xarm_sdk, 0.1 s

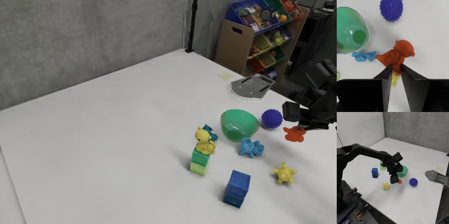R 398 -189 175, 24 -17 -96, -77 -63 -9, 12. Camera 299 490 675, 57 -51 -65, -65 -76 2
arm.set_servo_cartesian([398.5, -189.1, 175.4, -174.8, -16.4, -52.0])
arm.set_gripper_position(116)

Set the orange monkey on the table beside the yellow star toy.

arm.set_servo_cartesian([347.5, -183.6, 143.5, -176.8, -18.8, -63.8])
arm.set_gripper_position(65)
